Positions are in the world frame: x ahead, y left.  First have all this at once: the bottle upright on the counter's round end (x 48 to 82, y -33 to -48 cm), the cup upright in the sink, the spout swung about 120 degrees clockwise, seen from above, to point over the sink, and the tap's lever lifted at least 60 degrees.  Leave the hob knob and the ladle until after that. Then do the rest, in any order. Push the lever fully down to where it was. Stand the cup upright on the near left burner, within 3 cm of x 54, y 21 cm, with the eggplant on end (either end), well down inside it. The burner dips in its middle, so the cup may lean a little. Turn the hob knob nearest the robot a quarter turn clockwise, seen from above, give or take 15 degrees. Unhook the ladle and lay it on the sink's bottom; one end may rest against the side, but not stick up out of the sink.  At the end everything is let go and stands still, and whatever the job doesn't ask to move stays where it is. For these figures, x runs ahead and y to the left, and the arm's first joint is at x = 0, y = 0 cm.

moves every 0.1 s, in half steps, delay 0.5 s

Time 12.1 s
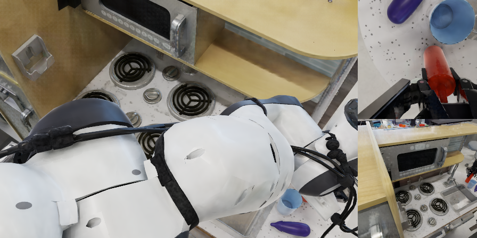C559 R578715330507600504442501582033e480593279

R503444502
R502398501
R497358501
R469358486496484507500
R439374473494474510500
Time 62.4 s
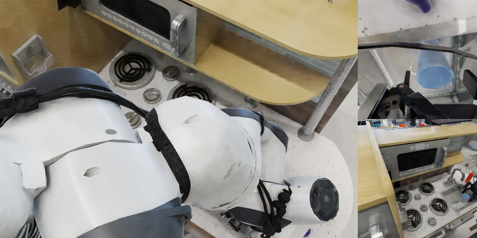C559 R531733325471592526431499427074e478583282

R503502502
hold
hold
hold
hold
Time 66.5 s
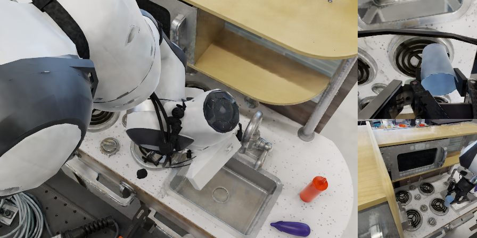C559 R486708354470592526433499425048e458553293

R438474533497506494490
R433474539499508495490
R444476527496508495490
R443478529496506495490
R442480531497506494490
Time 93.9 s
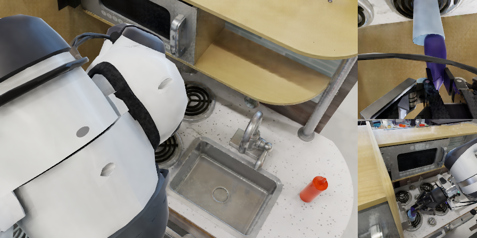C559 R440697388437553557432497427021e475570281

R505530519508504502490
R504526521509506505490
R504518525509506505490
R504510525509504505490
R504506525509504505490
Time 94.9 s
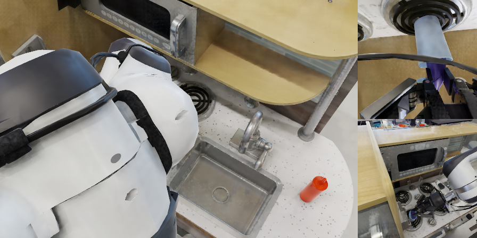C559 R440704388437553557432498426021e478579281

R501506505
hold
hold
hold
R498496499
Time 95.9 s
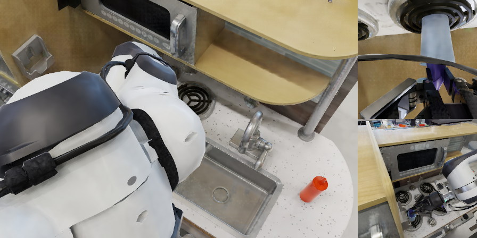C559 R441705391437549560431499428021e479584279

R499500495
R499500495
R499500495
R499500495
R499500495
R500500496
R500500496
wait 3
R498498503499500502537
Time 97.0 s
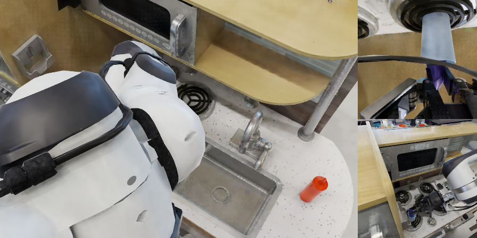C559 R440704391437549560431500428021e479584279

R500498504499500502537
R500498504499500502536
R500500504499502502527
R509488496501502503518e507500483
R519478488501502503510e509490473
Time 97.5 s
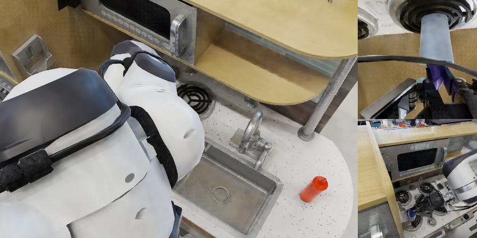C559 R440704390437550559431500427022e479583279

R532460473
R542444460
R541438459
R532436461500498507500
R514450473500498507500
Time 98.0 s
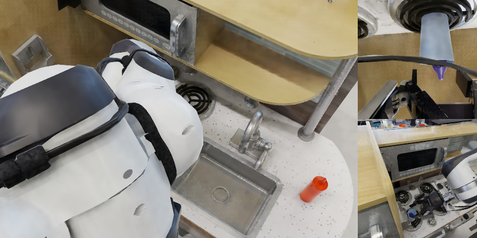C559 R441704390437551559432501427058e479581278

R500464484500496507500
R489476491500496507500
R485484498500496507500
R488486500502498508500
R492486502502498508500
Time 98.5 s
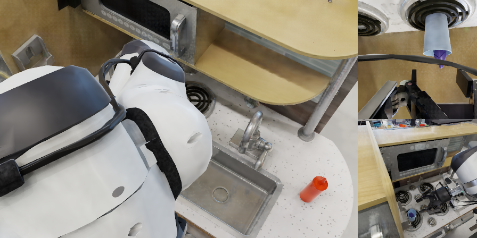C559 R450697384440552561430502429058e480575274

R496486502503498506500
R499490502
R502496501
hold
R498504503
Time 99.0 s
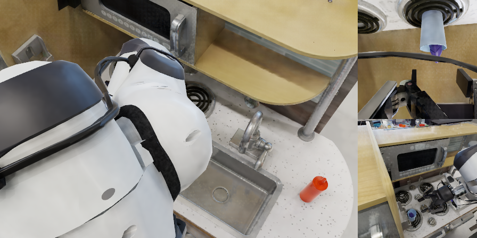C559 R448695383438552559431501428058e479572272

R497504505
R497504505
R500504504
R504504505
R505502503
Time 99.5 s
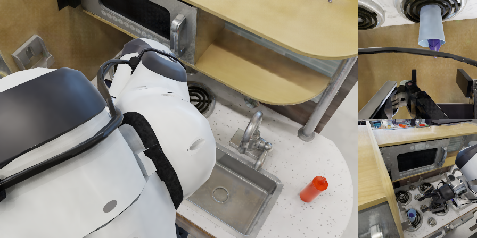C559 R449694383437550559431500427058e480572271

R507502504
R507502504
R505502503
R503502502
hold
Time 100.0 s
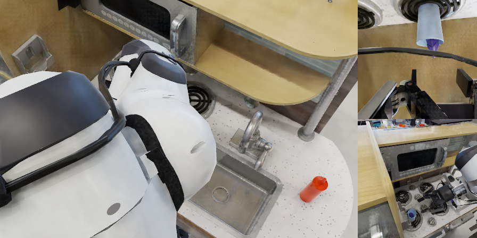C559 R448694383436549559431499427058e480573271

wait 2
R499502502e499500502
R497502498498498499500e498500503
R493504496498494496500e498498503
R488504493496490495500e498498503
R483506490494486494500e497498505
R478506487494482494500e496496507
R474506485492480493500e496496507
R470508480491476492500e495494509
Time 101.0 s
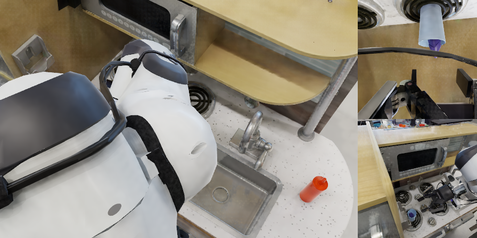C559 R448694383436550559432501427058e480574271

R466508475487472490500e495492509
R464510470487470487500e494490510
R463510464485468486500e494490510
R463512460486466485500e494488510
R466514455485464482500e494488510
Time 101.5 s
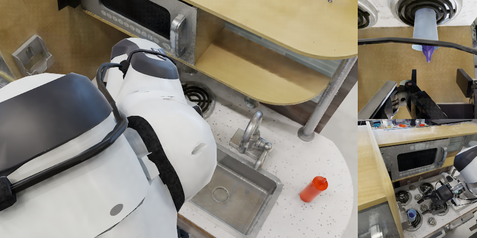C559 R446696381433555551441503419058e480574271

R473518451483464478500e494486510
R477520449482466475500e492486509
R481522449481466473500e492486509
R487522448482466471500e491486511
R493522449483468469500e491486511
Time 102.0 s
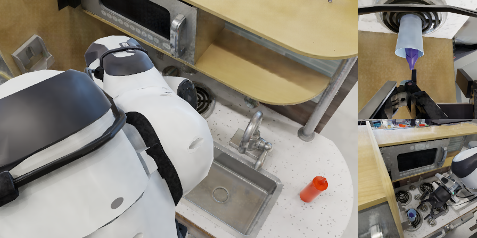C559 R441699377432565533460505409058e480574272

R501524452483470466500e491484511
R507522453484472465500e491484511
R514522457486474464500e491484511
R519520460487474462500e491484511
R523518465490476462500e491484511
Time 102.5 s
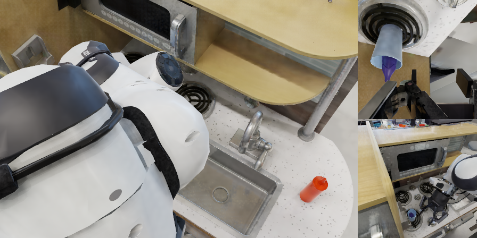C559 R439704370441579514482504402058e479574274

R526516469491478460500e491484511
R527514474493482461500e491482511
R528510477496484463500e491482511
R529508482497486466500e492482509
R529504482499486467500e490482508
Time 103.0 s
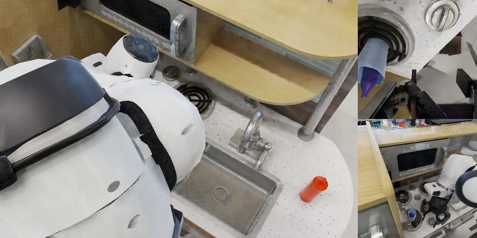C559 R443710364460592501501502400058e479574275

R527502486498488468500e490482508
R524500486498490471500e490482508
R521498489498492476500e490482508
R517496491498494480500e490482508
R513494489499498483500e491482507
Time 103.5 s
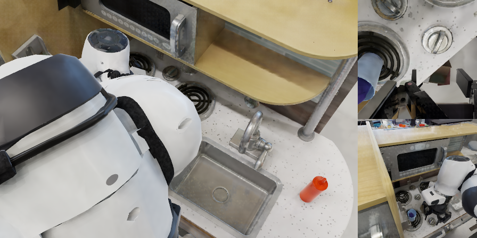C559 R449713363482598500514502401058e479574276

R509494489496500486500e491482507
R505492487496500491500e491482507
R502492485494502494500
R499492486494502494500
R499492486494502494500
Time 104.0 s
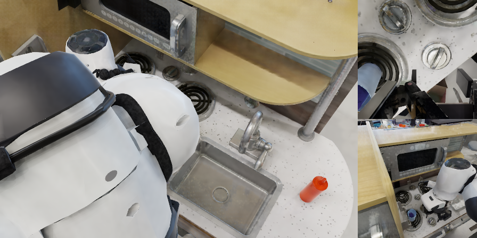C559 R453714364496600502520503402058e478574276

R499492486494502494500
R501492487496502495500
R503490488
R505492491
R506494494
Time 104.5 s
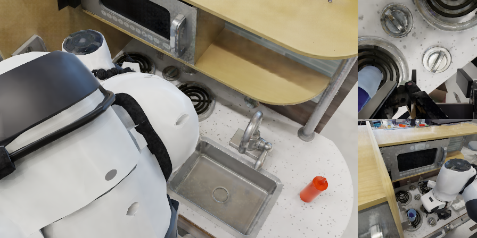C559 R454714364497600502520502402058e478574277

R505498496
hold
R498504499
R498504499
R498504499
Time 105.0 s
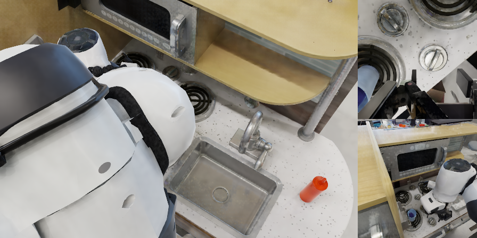C559 R454713363500600500520500402058e478573277

R500504500
R499504502
R498504503
R498502503
R498502503
R498502503
R498502503
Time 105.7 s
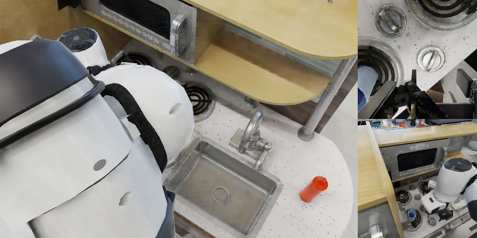C559 R454713362500600500520500402058e477572277

R498502503
R498502503
R500502504
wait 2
R498522503
R498536503
R497548505
R498540508
R498536511
R500532512
R501530510
R501528510
R501528510
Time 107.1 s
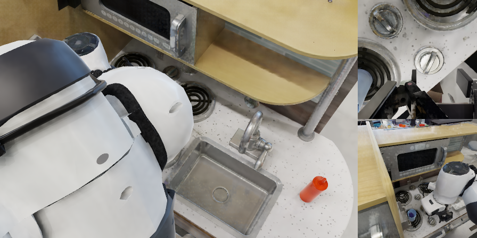C559 R454718361500600498519498402058e477574279

R500526512
R500526512
R498522511
R498516511
R499510509
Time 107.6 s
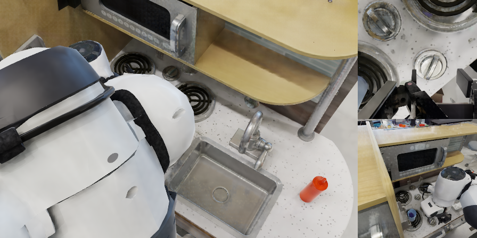C559 R454722361499600498519498402058e478578280

R501506510
R501504510
R500504507
R500504504
hold
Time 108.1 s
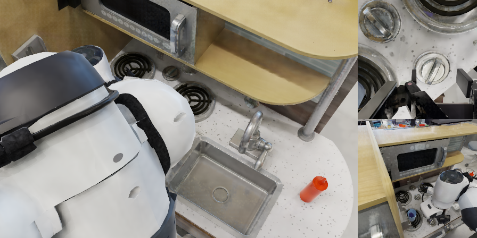C559 R453725361499600498519498402058e478580281

hold
hold
hold
R501498498500500500460
R501498498500500500460
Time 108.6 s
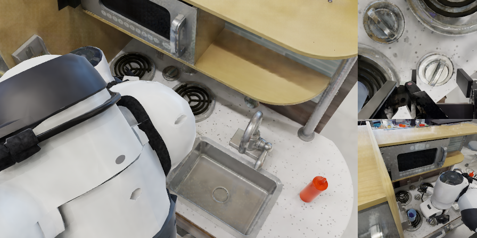C559 R454726362500600500520500402058e478581281

R501498498500500500460
R501498498500500500460
R500498500500500500464
R499498502500498500465
R499498502500498500465
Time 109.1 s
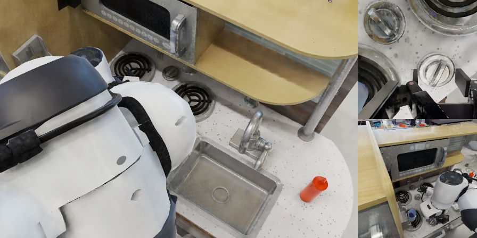C559 R454726363500600500520500402045e478581281

R499498502500500500465
hold
hold
hold
hold
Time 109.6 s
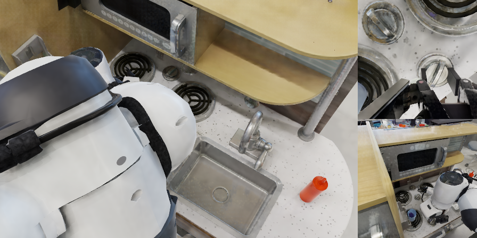C559 R454726362500600500520500402034e478581281

hold
R499498502
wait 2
R499498502500520500490
R499498502500542500490
R499498502500574500490
R499498502500596500490
R499498502500614500490
R499498502500624500490
R500498500500628500490
R500498500501630498490
R500498500501620498490
R500498500501610498490
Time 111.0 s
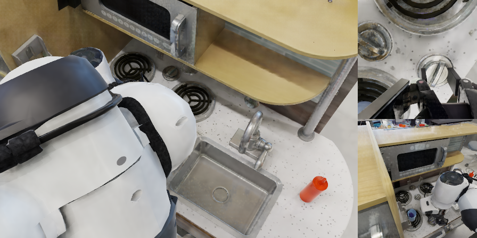C559 R454726362499600500474499403034e478581281

R500498500501588498490
R500498500501570498490
R500498500501544498490
R500498500501524498490
R500498500501512498490
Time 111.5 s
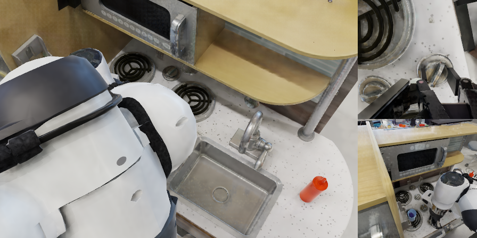C559 R454726362499600500413499451034e478581281

hold
hold
hold
hold
R500498500499500497519
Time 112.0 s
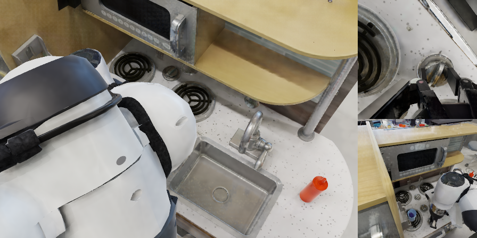C559 R454726362499600500402499479034e478581281

R500500500499500497519
R500500500499498497519
R505502496498498496513
R510480492
R514456492498502496500
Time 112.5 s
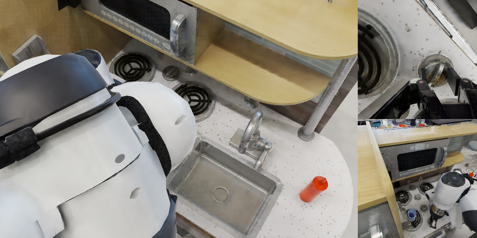C559 R454726362499600500402499480034e478581282

R521434492501516494500
R522418487504528493500
R526426480508540491500
R529440475511546490500
R531456472512548488500
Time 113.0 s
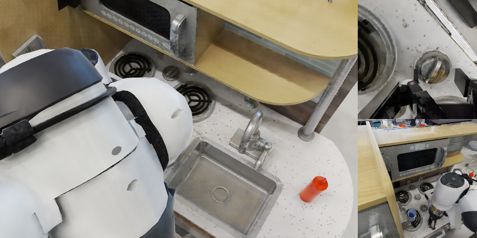C559 R453725364500600501402500480054e477579282

R531466472513548489500
R532474473513550489500
R534476474513550489500
R536476475513550489500
R538474476512550488500
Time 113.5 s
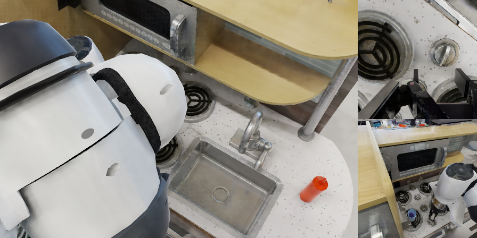C559 R459714365508599507400507504054e475570281

R540474475513550487500
R543474474511552486500
R546474474510552483495
R546472474510552483495
R545470475510552483500
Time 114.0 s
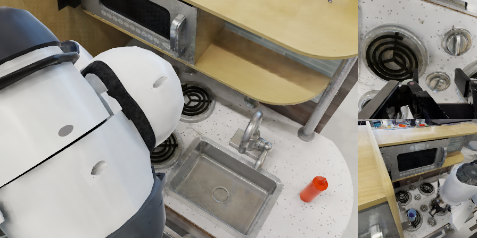C559 R465710365517598513407511536054e474565279

R544470477510552483500
R544470477510552483500
R544470477510552483500
R544470477510552483500
R545470475510552483500
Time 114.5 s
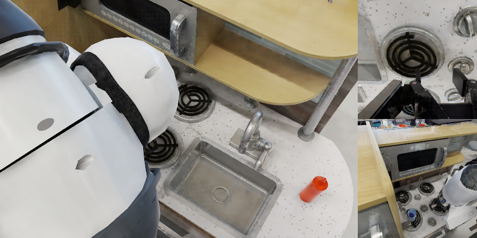C559 R472707364529595515425512565048e473562278

R547470476511552481500
R548472477512552479500
R552472482513550478500
R557474490513548475500
R567476498513544470500
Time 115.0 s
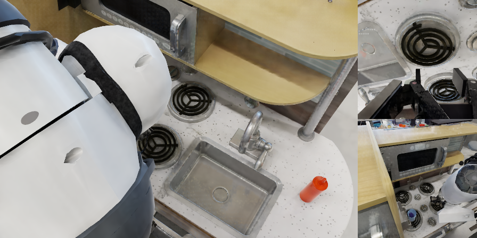C559 R479703363541591511451511586048e472559278

R577478508513542466500
R587482519512536460500
R592490525509532457500
R569504517505522468500
R568516522501516468495
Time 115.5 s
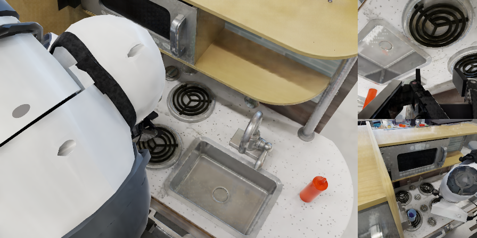C559 R488699362554584505481506598048e470559280

R576522522500512465495
R571524517498512468500
R576528522497508466500
R580530526495506462500
R569528520494504466500
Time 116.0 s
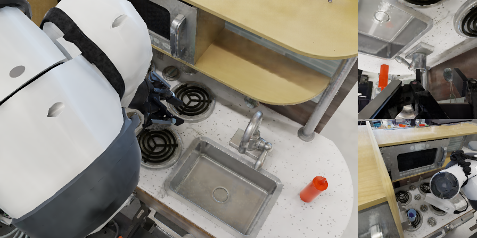C559 R501693368572569502498499600047e468561287

R573532522494504464500
R579532524493504461500
R571530517494506466500e502600532
R570532516494506466500e502604529
R564534510495508469500
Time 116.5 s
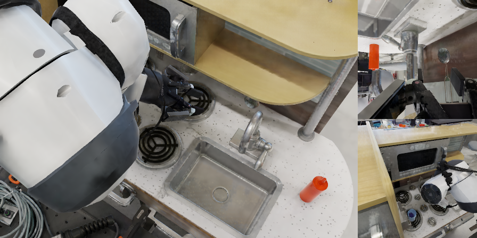C559 R514693375586551503498497600043e466570295

R562534504494508471500
R556534500492508474500
R539532493492510482500
R535530488493510484500
R531528486493510484500
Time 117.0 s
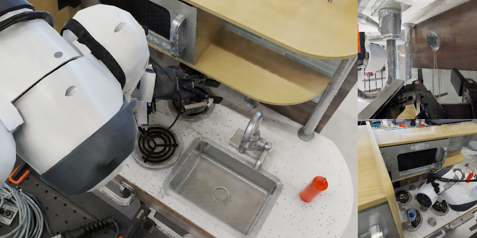C559 R526693383595531506495496600043e464580302

R531526483492510486500e505566499
R530528481492510486500e506566497
R530530476491510488500
R529532475490510489500
R529530475490512489500
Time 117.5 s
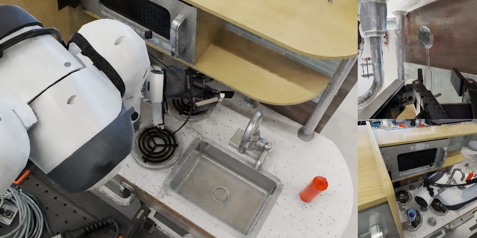C559 R532694387598520507494496600043e462589306

R522528474489512491500
R517528471488512493500
R512528468487510495500
R511526465489510496500
R512526463489510496500
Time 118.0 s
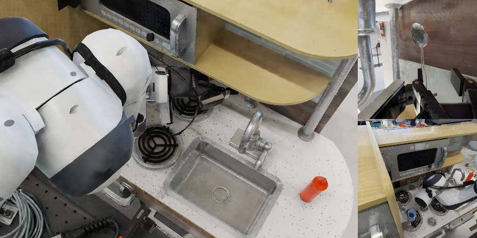C559 R535694390599513508493495600043e462594307

R511524469490510497500
R509520477494506499500
R505510487
R503502495
R500496500
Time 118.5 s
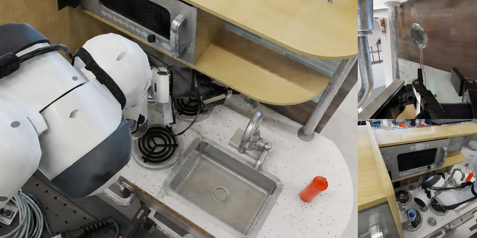C559 R536695389599511506494497600043e461598307

R498494503
R495494504
R496496502
hold
hold
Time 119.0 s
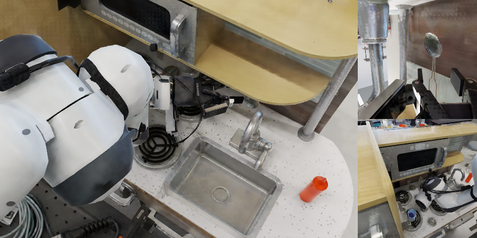C559 R538698385599510503497501600043e461601307

hold
R515500498
R527502497
R535502500
R531504502
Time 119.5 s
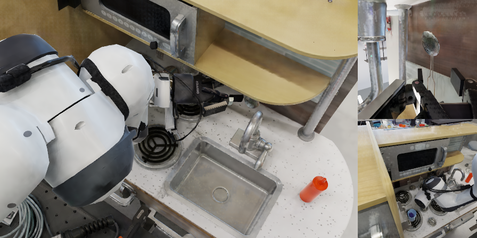C559 R538698386599510503497500600043e462601307

R528510507
R524514510
R525518513
R526520511
R526520511
R526520511
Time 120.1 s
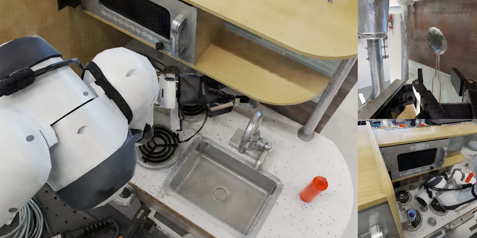C559 R542696384600509501499500600043e463601306

R522518511
R516518512
R510516511
R507516511
R507516511
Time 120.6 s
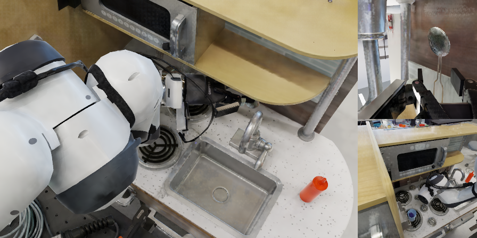C559 R545697385600509501499500600043e463602305

R507516511
R506512510
R502508508
R499502506
R497500505
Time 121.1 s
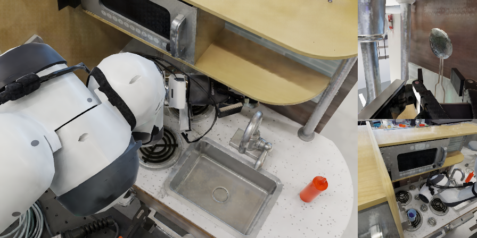C559 R547697385600510502498500600043e463603305

R498498503
hold
hold
hold
hold
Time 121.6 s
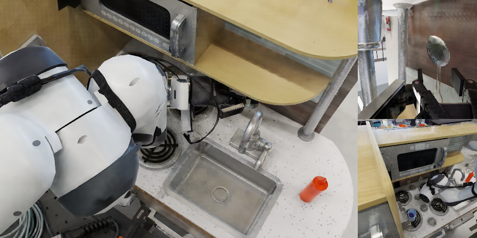C559 R548699386599510503497500600043e463604305

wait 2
R499500497499502502460
R499500497499502502460
R499500497499502502460
R499500497499502502469
R499500497499502502479
R499500497499502502488
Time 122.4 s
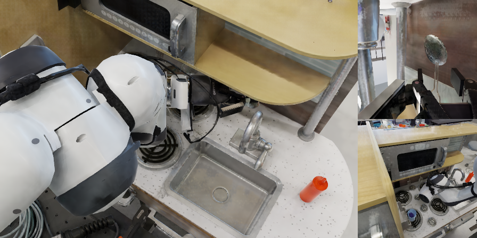C559 R548699386599510503497500600040e463604305

R499500497501502503494
R498500499502502501494
R498500499502500501494
hold
hold
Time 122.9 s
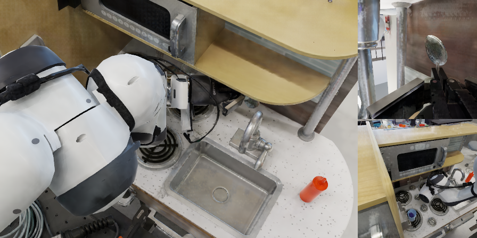C559 R548699386599510503497501600006e463604305

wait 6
R498488499
R498478499
R492472490
R483470481
R469474466
R456480453500502500495
R435480445500502507495
